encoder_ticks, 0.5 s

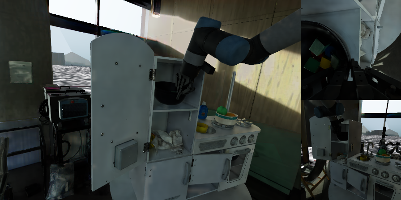R joints -190 -87 116 -143 -92 94, 572 26 674, 40 -11 -91, -88 23 -42, 5. Camera 143 510 780, 78 -59 -21, -59 -80 8
-116,1055,3365,421,1003,3117,5

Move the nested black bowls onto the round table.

-116,1033,3347,467,1005,3118,0
